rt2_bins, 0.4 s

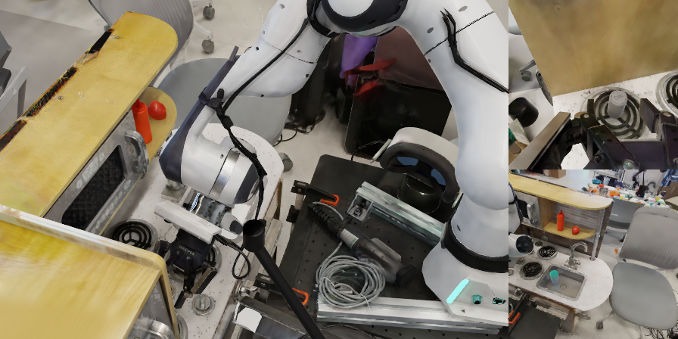R 530 213 116, 16 80 -58, 98 -20 -1, 56. Camera 174 659 1043, 25 -65 -72, -93 -36 0

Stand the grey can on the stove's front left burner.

1 128 128 128 128 128 128 93
